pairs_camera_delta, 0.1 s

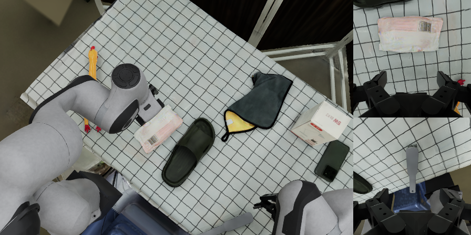R 258 313 1017, -50 36 79, 36 91 -20, 85. L -121 -32 1134, 0 21 98, -74 66 -14, 85. Camera 1237, 0 -21 -98

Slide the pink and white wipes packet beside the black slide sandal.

R: position x=+0 y=+0 z=+0 rotation rx=+0.1 ry=+0.0 rz=+0.0 grip=-1 | L: position x=+0 y=-1 z=-3 rotation rx=-0.2 ry=+0.2 rz=+0.0 grip=+1
